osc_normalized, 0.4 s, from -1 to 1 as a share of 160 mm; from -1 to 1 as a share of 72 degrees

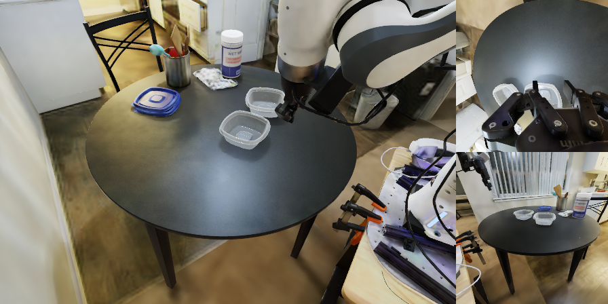R 420 145 271, 6 -44 -90, 11 90 -43, 46. Camera 242 696 641, 42 -60 -69, -80 -60 3

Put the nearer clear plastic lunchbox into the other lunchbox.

[0.194, 0.046, -0.202, -0.079, 0.008, 0.019, -0.05]
